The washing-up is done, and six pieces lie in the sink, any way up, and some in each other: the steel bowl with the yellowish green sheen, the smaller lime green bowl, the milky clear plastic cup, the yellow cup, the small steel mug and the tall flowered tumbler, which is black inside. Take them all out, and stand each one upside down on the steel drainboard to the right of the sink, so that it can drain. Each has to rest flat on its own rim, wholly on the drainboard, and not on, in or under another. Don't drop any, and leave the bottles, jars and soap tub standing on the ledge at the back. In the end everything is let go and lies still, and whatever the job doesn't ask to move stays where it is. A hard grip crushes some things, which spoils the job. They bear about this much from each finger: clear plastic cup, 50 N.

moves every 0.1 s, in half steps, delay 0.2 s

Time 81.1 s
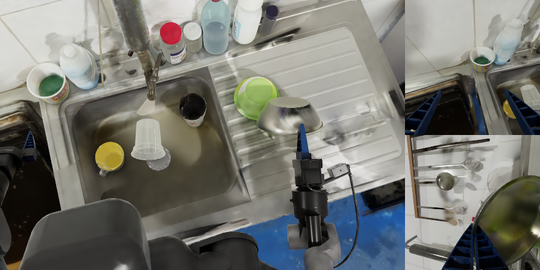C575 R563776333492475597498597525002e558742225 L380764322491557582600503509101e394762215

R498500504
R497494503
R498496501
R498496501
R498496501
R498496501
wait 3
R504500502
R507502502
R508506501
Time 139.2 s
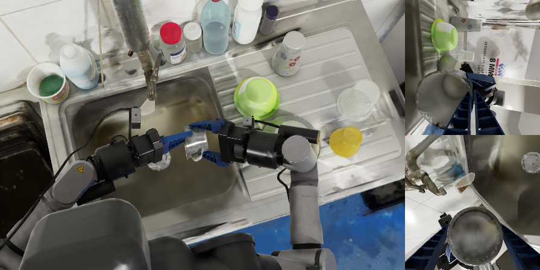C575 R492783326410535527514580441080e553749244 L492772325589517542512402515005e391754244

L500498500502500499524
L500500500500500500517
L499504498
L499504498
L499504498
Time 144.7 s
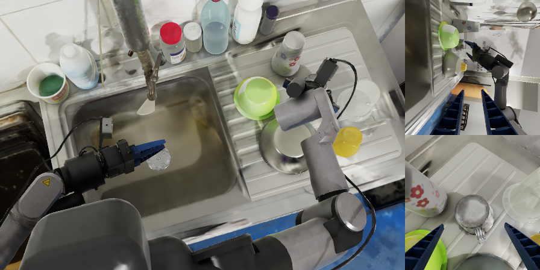C575 R578800366529581550586501449100e564730268 L475769317589517542512402514027e377752234

R499478493
R500492497
hold
hold
hold
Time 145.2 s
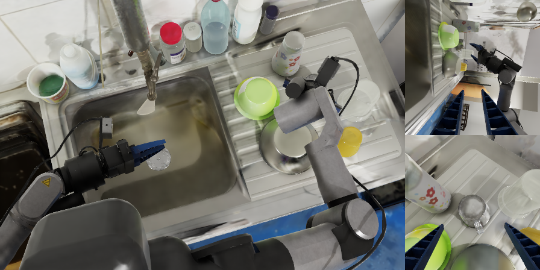C575 R577791363530581551586500449100e568726264 L475769317589517542512402514027e377752234

hold
hold
hold
hold
hold
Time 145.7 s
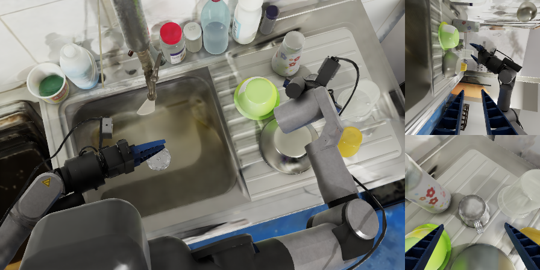C575 R577790363530581551586500449100e568726264 L475769317589517542512402514027e377752234

hold
hold
hold
hold
hold
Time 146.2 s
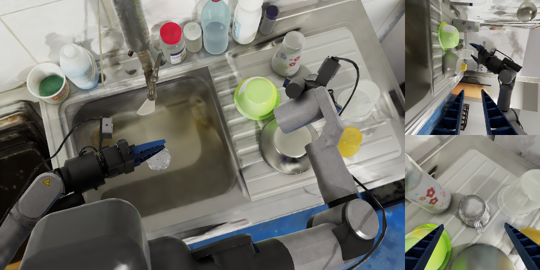C575 R577790363530581551586500449100e568726264 L475769317589517542512402514027e377752234

hold
hold
hold
hold
hold
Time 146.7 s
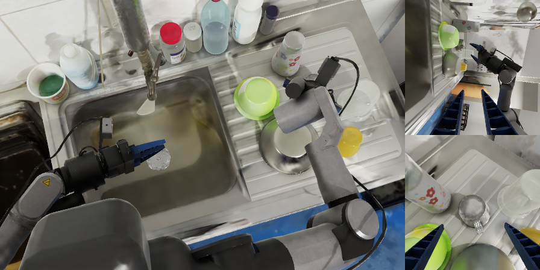C575 R577790363530581551586500449100e568726264 L475769317589517542512402514027e377752234

done
